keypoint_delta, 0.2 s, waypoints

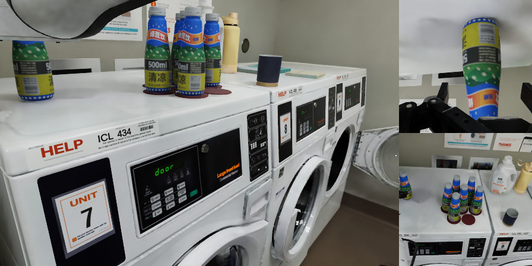R -322 14 542, -38 55 74, -89 0 -46, 85. Camera 145, 2 33 94, 100 -5 0

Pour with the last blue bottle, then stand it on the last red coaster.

R492504506495502498497501493
